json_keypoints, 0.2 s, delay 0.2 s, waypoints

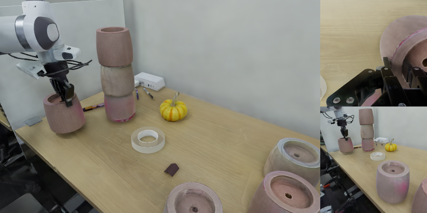R 417 319 156, 0 -4 -100, 7 100 -4, 23. Camera 76 -368 556, 69 50 -52, 59 -81 0
{"arm": {"points": [416.2, 323.6, 275.9, 415.0, 297.8, 156.7, 418.2, 340.8, 155.2]}}

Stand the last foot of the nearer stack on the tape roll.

{"arm": {"points": [418.0, 328.7, 299.8, 418.0, 318.6, 179.8, 419.4, 338.6, 179.8]}}
